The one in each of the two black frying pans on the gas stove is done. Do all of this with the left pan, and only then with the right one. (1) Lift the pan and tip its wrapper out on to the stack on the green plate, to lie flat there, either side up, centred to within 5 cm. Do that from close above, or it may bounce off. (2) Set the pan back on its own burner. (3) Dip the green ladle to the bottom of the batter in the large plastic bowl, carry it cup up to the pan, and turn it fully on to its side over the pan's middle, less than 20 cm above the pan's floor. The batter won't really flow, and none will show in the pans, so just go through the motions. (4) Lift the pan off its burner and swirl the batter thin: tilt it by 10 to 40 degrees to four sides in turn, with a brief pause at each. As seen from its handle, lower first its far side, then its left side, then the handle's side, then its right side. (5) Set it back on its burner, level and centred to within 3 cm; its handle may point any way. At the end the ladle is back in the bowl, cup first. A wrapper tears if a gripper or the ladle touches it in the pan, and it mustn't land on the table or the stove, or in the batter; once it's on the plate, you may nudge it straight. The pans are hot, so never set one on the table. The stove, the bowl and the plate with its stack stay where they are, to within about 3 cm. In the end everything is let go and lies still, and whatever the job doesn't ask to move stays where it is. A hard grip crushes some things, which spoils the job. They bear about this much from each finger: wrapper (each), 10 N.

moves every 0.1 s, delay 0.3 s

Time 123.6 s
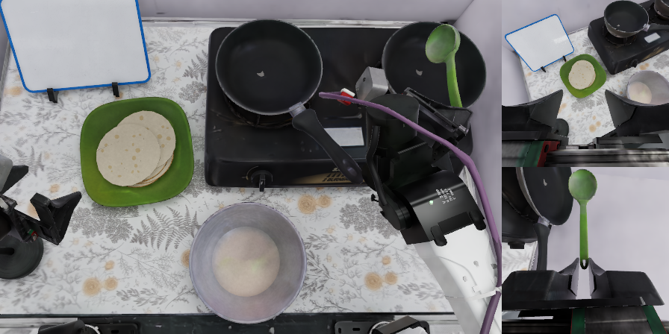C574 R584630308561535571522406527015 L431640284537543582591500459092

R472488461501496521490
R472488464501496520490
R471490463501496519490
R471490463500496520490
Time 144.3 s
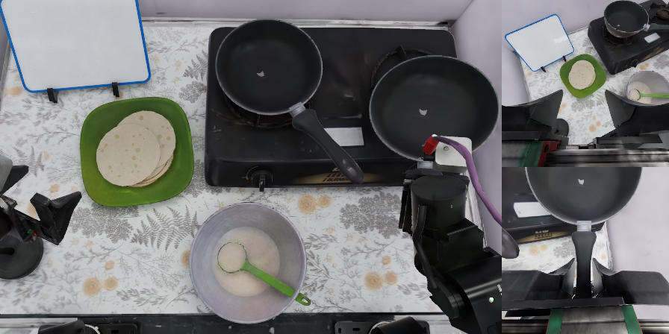C574 R582654280535565567593469481030 L431640284537543582591500459092

R489506515517489511490
R487504514516487511490
R486500515516487510490
R484497516516486509490
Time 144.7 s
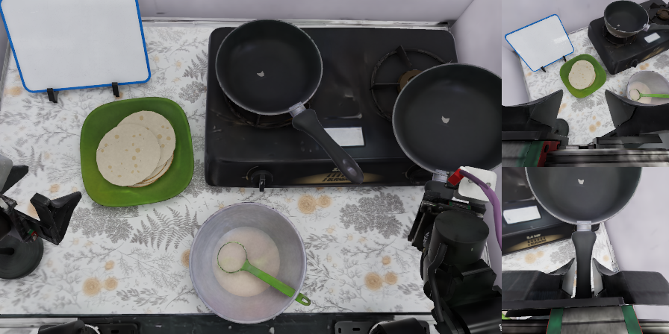C574 R588659276537557573593478470030 L431640284537543582591500459092

R483495517517485509490
R482492518516485508490
R480488519516484507490
R479484520516484506490
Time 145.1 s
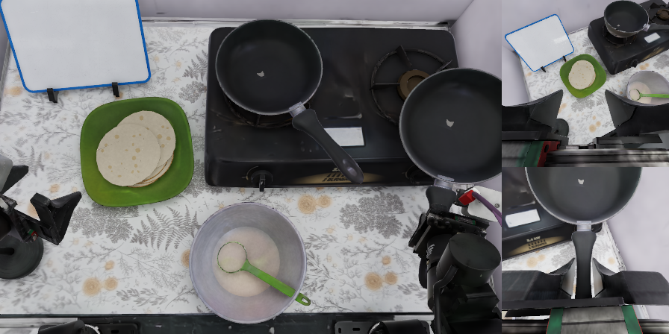C574 R590664274534551579594487468030 L431640284537543582591500459092

R477482520514484505490
R478480520512484504490
R478479519510485503490
R479480519509485503490
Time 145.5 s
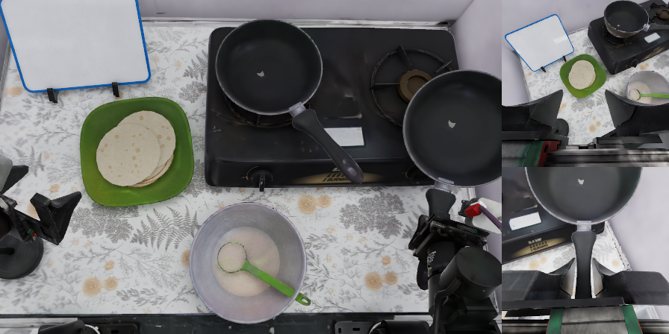C574 R591667274532546583594494467030 L431640284537543582591500459092

R479481518509486502490
R480481518509486502490
R482481517509488502490
R485480516510490503490
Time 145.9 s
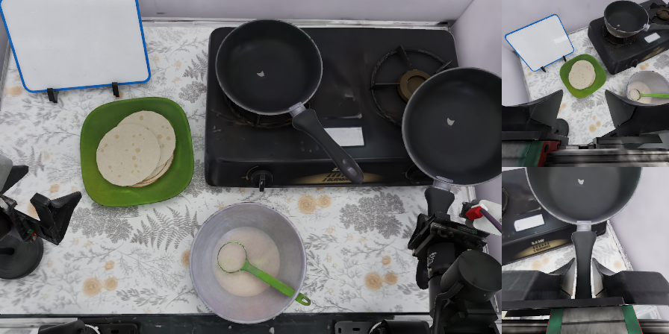C574 R590667274530545584595495469030 L431640284537543582591500459092

R488479515510492503490
R491477514511495502490
R494477514511496501490
R498476513511499501490
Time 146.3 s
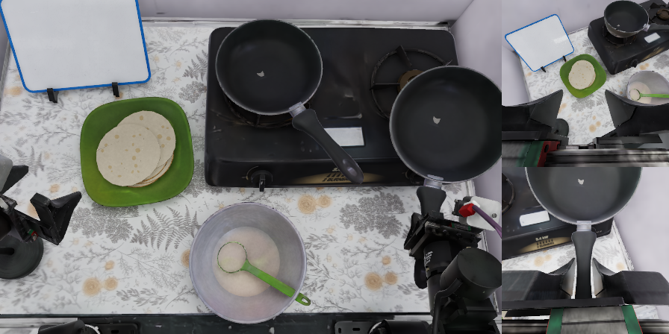C574 R587668275523547585597496476030 L431640284537543582591500459092

R500476512511500500490
R500476512511500500490
R501476512512501500490
R501476512511501500490
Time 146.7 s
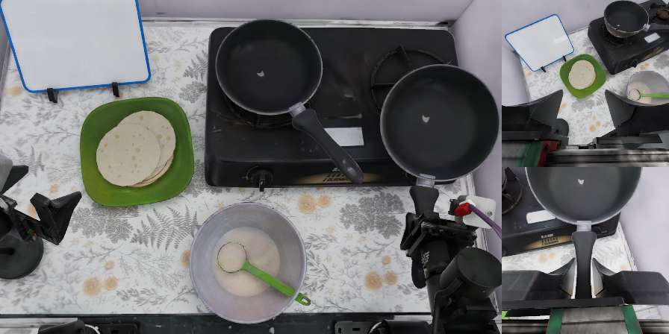C574 R585668276519548586598497480030 L431640284537543582591500459092

R501476512511501500490
R501477512511501500490
R501479511511501500490
R501483511510501500490
R502484511509501500490
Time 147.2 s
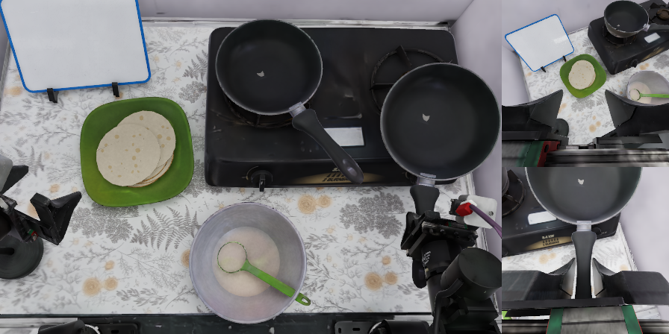C574 R585667276518547586598498480030 L431640284537543582591500459092

R502484511509501500490
R505477512504499506490
R507470513499497513490
R508464513494495518490
R503465511492492521490
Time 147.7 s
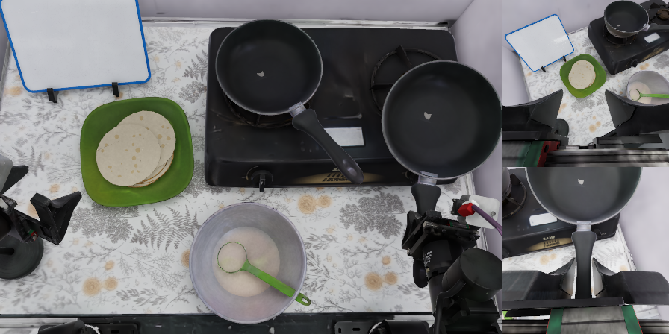C574 R585666276518546587598498480030 L431640284537543582591500459092

R490472506490486524490
R481478502489482527490
R474490500490480524490
R472498498493481520490
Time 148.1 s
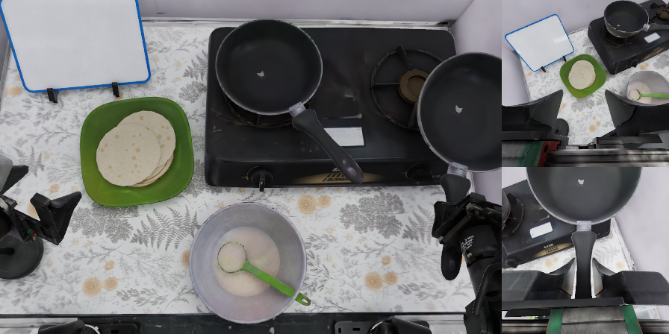C574 R594657278520554582595508471030 L431640284537543582591500459092

R472503496496483514490
R474503496498486511490
R477500499501487509490
R481497502503489507490
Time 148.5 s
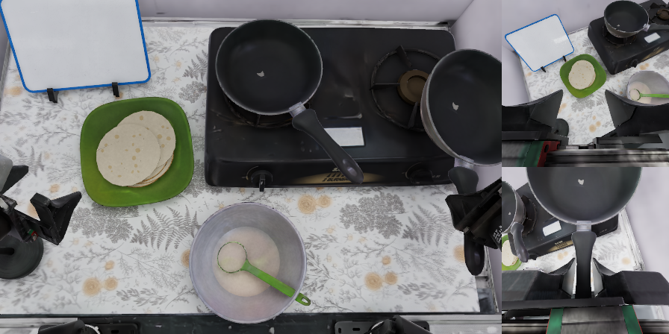C574 R595651280504565576593524474030 L431640284537543582591500459092

R482496503504489506490
R482496503503489506490
R487496518503490500490
R493497532503492495490
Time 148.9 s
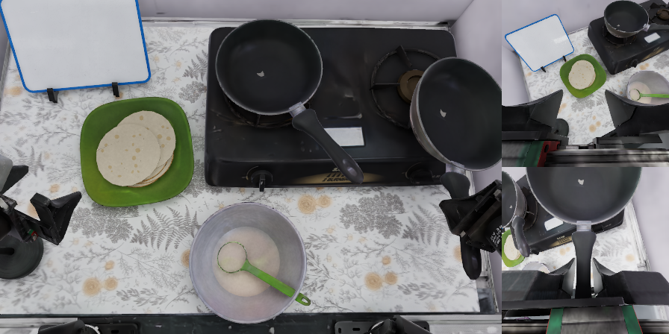C574 R593653278500567574593527476030 L431640284537543582591500459092

R500497542503494490490
R505498549504496486490
R511495552506499483490
R514493549507501482490
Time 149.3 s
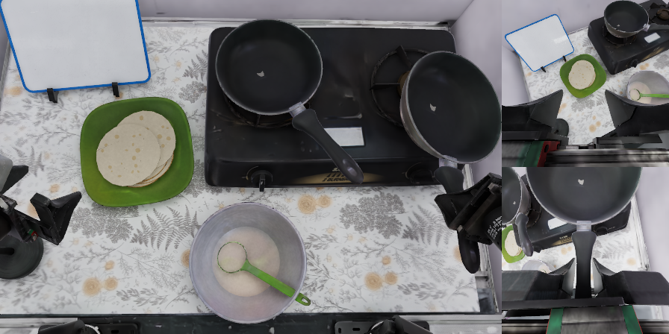C574 R590653282495568573595526482030 L431640284537543582591500459092

R514494550508501482490
R514497549508501483490
R512495538508502487490
R511500532507502489490
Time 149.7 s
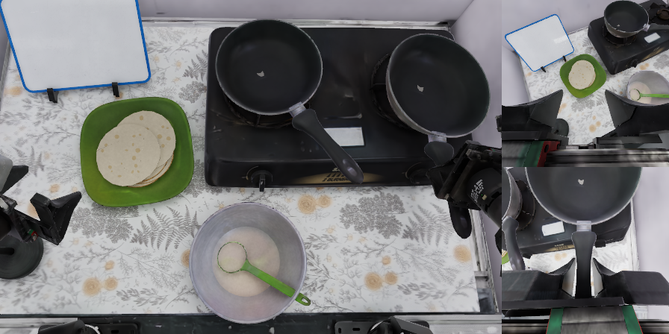C574 R591656295499570571598514488030 L431640284537543582591500459092

R509502526506502491490
R508499521506502492490
R505504517505502494490
R504507511504503496490
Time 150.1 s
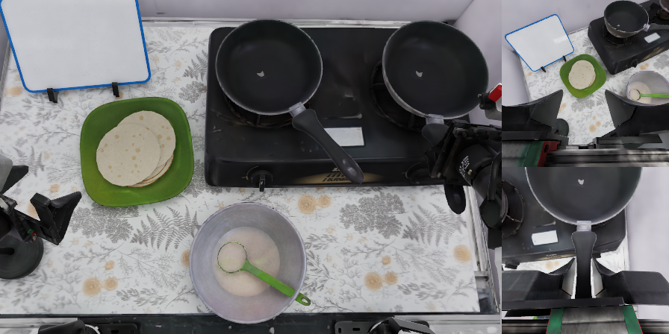C574 R593660304505570571599504490030 L431640284537543582591500459092

R504509507503503497490
R503512506502503498490
R503516504501503498490
R502519502499503498490
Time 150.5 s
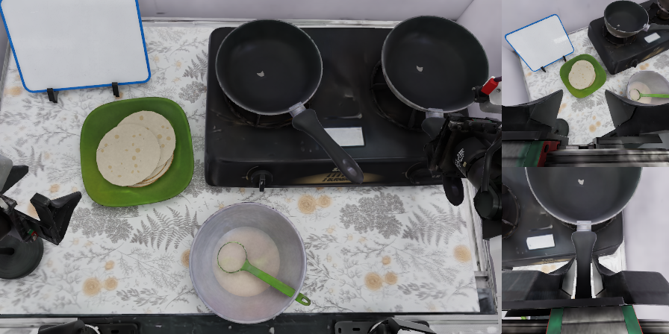C574 R594661307507569572600500490030 L431640284537543582591500459092

R502519499498503498490
R502518497497503498490
R502516496498503498490
R502514496498503498490
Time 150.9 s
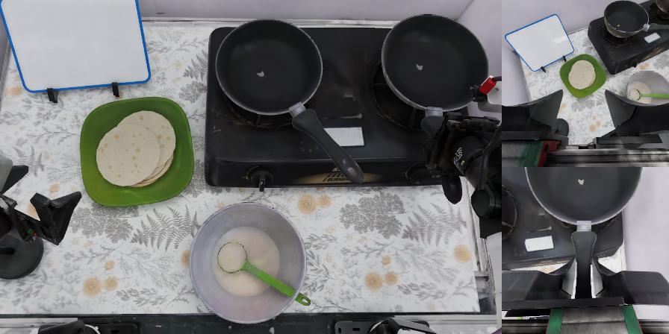C574 R594663308507569572600500490030 L431640284537543582591500459092

R502513496498503499490
R501512497499503499490
R501512497499503499490
R501512497499503499490
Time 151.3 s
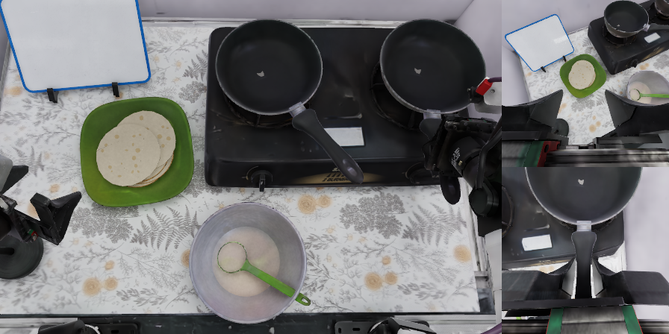C574 R594664308507570571599500490030 L431640284537543582591500459092

R501511497499503499490
R501509497499503499490
R501504499
R501504498
R501503497
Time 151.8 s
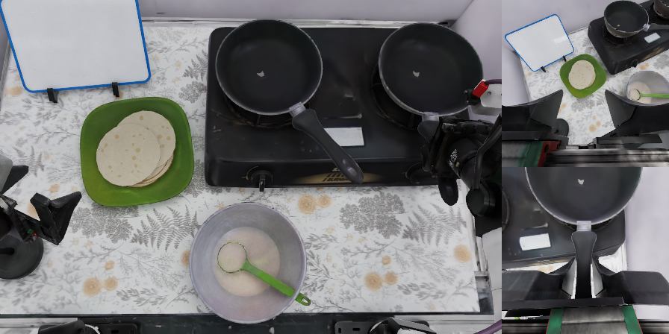C574 R594666308508571570599499490030 L431640284537543582591500459092

R501502496
R501502496
R502501496
R502501496
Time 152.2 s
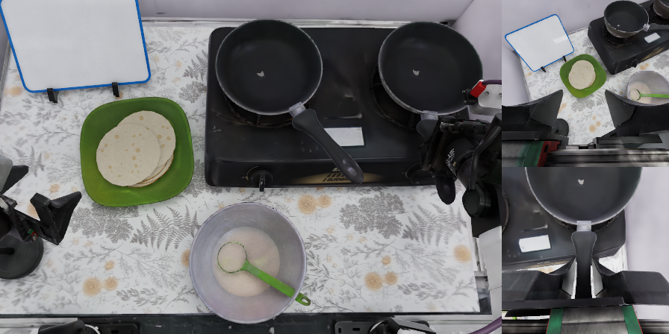C574 R594667308508570571599499489030 L431640284537543582591500459092

R502501496
R502501496499501499533
R502501496499501499533
R501502496499500500531
R497518489491499503500
R495532487485499504500
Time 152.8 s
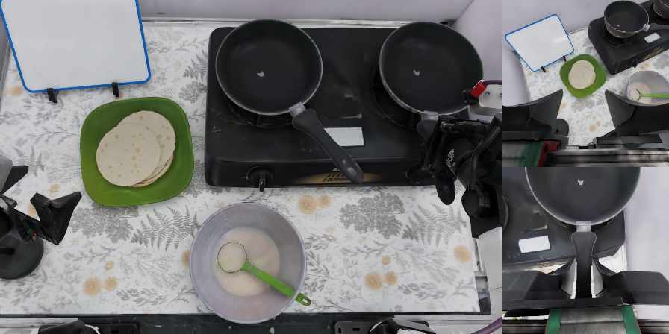C574 R595664309511567573599498487045 L431640284537543582591500459092

R494534487484498504500
R494530486486498504500
R495505481489499503500
R495481478493499502500
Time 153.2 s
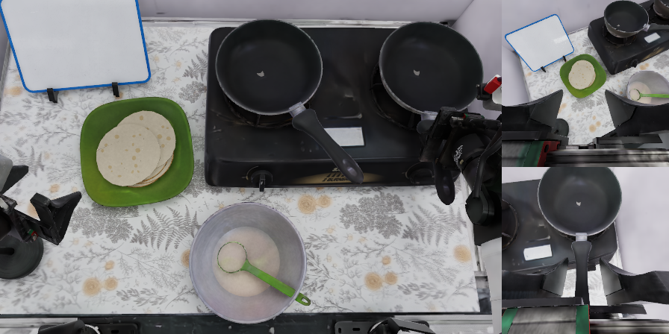C574 R596660311513562578599497486062 L431640284537543582591500459092

R495466478500498501500
R496457479506498501500
R497462475511497500500
R498466475514497499500
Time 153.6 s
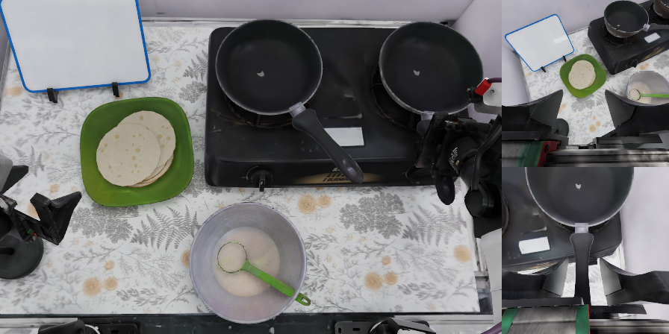C574 R595663308511569572599498487062 L431640284537543582591500459092

R497473477518496499500
R497482479519495499500
R497491488514495499500
R498493497509496499500
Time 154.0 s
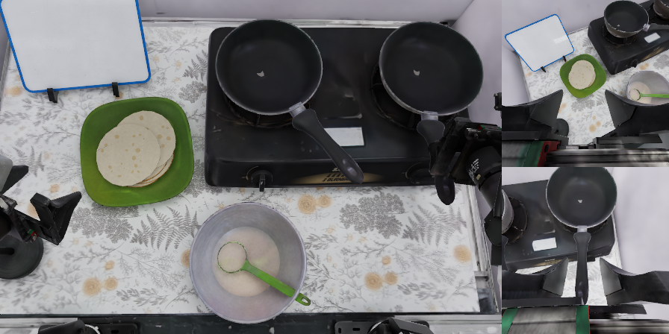C574 R595650302511559580599499487062 L431640284537543582591500459092

R497496503505496499500
R498501503502497499500
R499504501
R500505500
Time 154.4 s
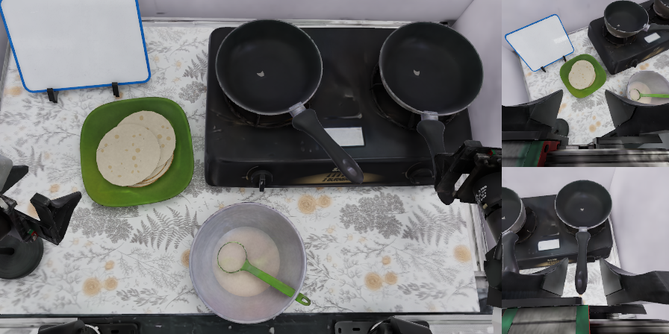C574 R594646298509548587599500490062 L431640284537543582591500459092

R500504499
hold
hold
hold
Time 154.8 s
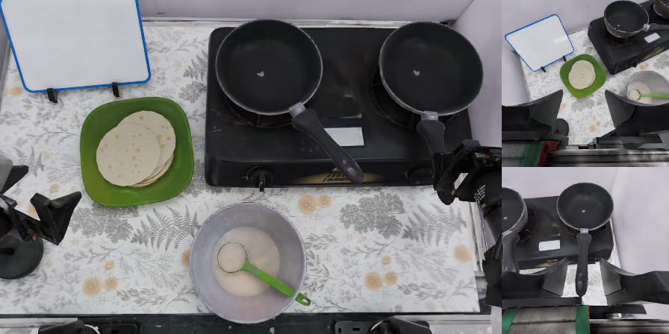C574 R594647298508547588600500491062 L431640284537543582591500459092

hold
hold
hold
hold
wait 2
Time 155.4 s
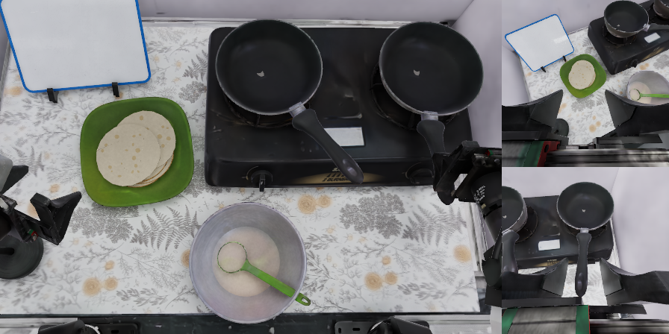C574 R594647298507547588600499492062 L431640284537543582591500459092

hold
hold
hold
hold
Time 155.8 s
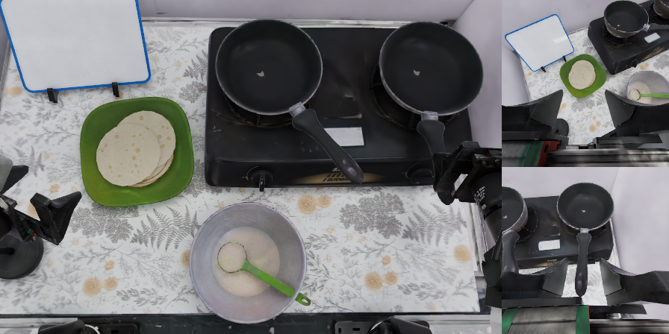C574 R594647298507546588600499492062 L431640284537543582591500459092

hold
hold
hold
hold
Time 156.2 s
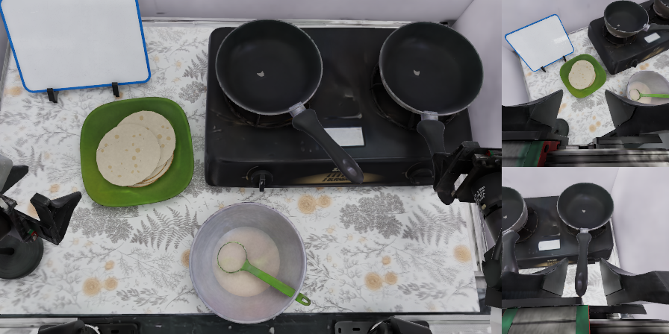C574 R594647298507546588600499492062 L431640284537543582591500459092

done
